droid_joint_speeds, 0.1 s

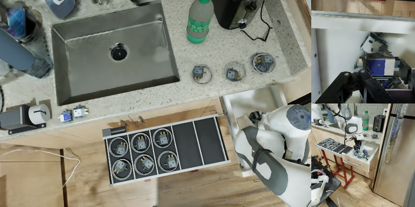R joints -15 29 -2 -123 1 153 59, 546 -167 -71, 1 0 -100, 98 21 1, 51. Camera 444 181 850, 26 5 -97, -4 -100 -6

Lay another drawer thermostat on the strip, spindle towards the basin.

[0.15, -0.26, 0.11, -0.08, -0.09, -0.17, -0.06, 0.88]
